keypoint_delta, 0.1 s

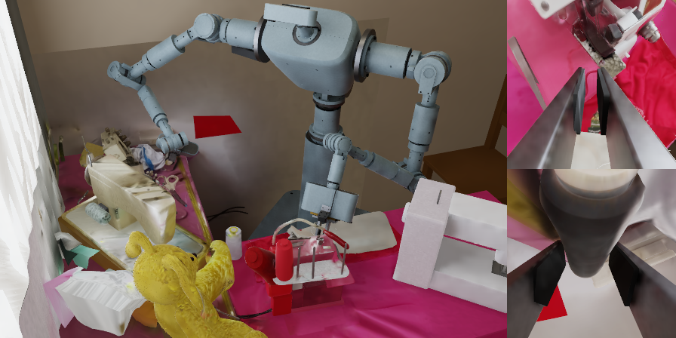R -336 1094 1735, -28 62 73, -93 -38 -4, 48. L 197 1027 1103, -22 86 -46, -91 -1 42, 11. Camera 1132, 0 56 83, 100 0 0

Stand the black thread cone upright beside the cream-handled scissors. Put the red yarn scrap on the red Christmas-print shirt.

R518477491479497495518511499 L500497500493501504508501497
